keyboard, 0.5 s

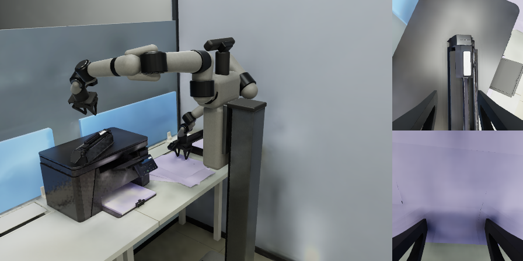R -82 824 1814, -2 100 0, -79 -2 61, 62. L -443 411 1349, 11 86 49, 97 0 -23, 42. Base. Camera 836, 0 34 94, 100 0 0

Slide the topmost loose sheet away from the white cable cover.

R> d12 r36 s7 k1 l1 L> d6 f49 s23 i2 q1 j9 x12
